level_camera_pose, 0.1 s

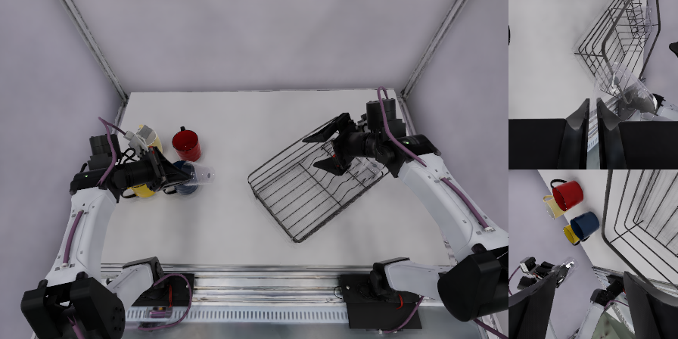R 138 613 411, -61 62 49, 42 78 -47, 71. L -200 647 362, 69 50 52, 61 -79 -5, 6. Camera 858, -2 86 50, 100 3 0
R535653353439562549542578453071 L450662340569550552561421495006

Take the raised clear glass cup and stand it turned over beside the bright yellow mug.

R541658355455574551548568444071 L443666335563561547568427503000
